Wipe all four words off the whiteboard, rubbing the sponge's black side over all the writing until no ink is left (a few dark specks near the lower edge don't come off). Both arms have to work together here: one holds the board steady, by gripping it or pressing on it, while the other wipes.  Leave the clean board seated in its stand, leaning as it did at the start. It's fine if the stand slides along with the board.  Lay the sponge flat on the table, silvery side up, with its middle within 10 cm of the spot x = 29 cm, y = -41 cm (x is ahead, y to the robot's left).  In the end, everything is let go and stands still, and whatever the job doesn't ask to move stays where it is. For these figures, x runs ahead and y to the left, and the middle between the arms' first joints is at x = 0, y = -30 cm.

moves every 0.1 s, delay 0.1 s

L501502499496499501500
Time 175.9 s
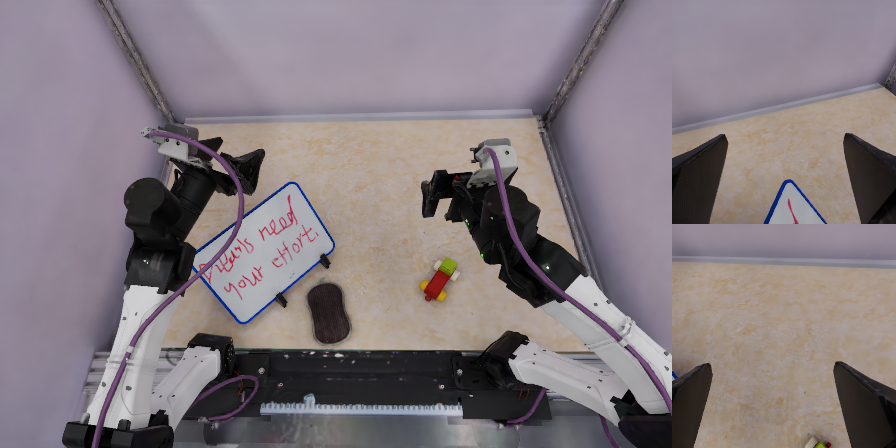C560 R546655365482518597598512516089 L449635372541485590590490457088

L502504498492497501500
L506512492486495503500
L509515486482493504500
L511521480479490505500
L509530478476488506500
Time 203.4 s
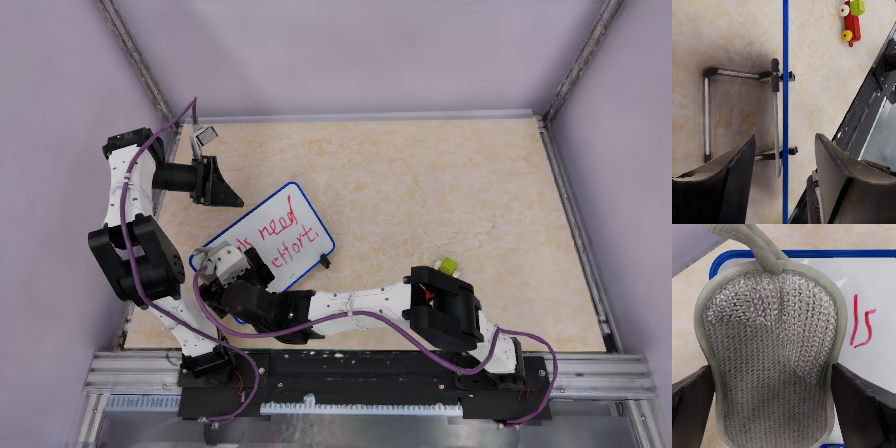C560 R433698337435529571574500568081 L437683375585548523551436443045

hold
L499502500
R500498499 L499502500
R500498499
R500498499
R500498499
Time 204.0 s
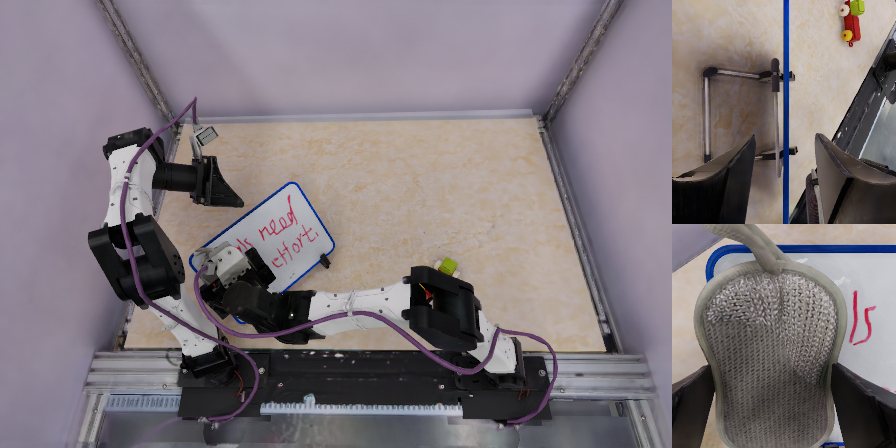C560 R434699337436529571574499568081 L437683375585548522551436443045

R500497499
R500497499
R499498500 L503502500
R499499500 L505504500
R498500500 L509507501
R498500500 L513506502
R497501500 L515505503
R496502500 L515502504504500501500
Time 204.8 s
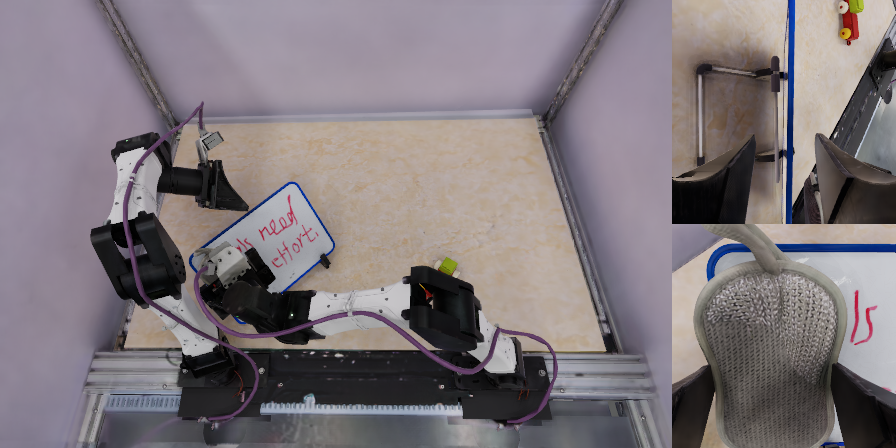C560 R433699337435530570573499568081 L439688374586548520550432446045

R495504501 L514499505506499501500
R494505501 L513497505506499501500
R493506501 L513497505506499501500
R492508501 L512496506506499501500
R491509501 L510496506506499501500
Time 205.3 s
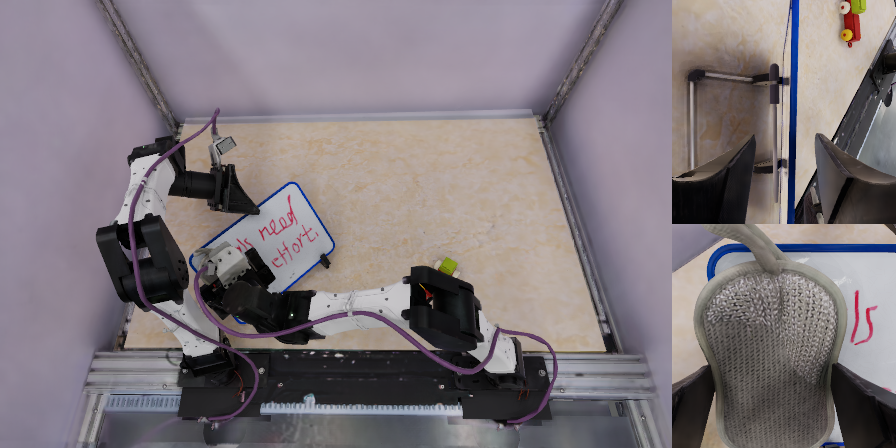C560 R433699337435530570573499568081 L444692375586548519550432447045

R490510501 L509495506507500501500
R490511501 L506492505507500501500
R490512501 L504491504506500501500
R489513501 L502490503506500501500
R489514501 L501489502506500501500
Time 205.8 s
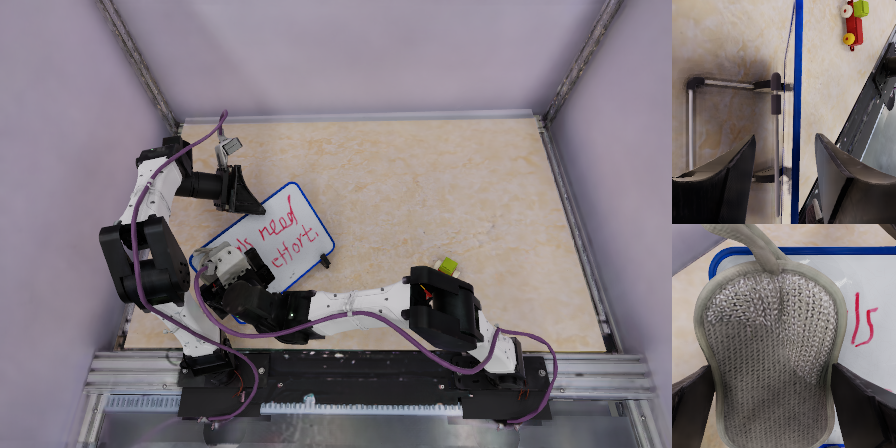C560 R433699337435529570573500568081 L447693376585548520551432447045

R489513501 L501489502506500501460
R490512501 L501489501506500501460
R491511501 L501490501505500501468
R491511501 L500497502504500502495
R491511501 L500500501501500501495
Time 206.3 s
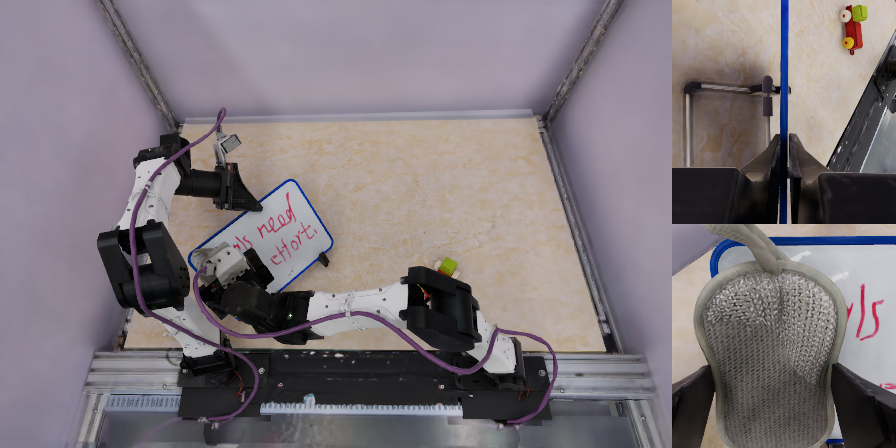C560 R432699337435529570573500568081 L447691376585547522551434445006

R493511501 L500500501501500501495
R495510503 L500500501
R496506504 L500501500
R495503506 L500502500
R496501505 L500502500
